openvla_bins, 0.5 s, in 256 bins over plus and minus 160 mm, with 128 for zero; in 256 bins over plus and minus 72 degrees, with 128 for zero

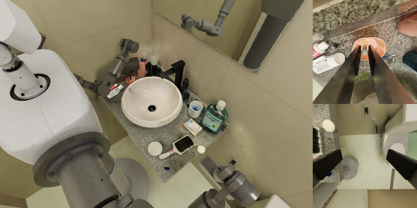R 264 345 775, 18 45 87, 59 66 -47, 94. L -205 -191 1270, -3 55 84, 94 -27 20, 14. Camera 955, 0 -60 -80

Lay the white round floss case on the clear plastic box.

128 128 128 128 128 128 255 123 111 83 128 128 128 37
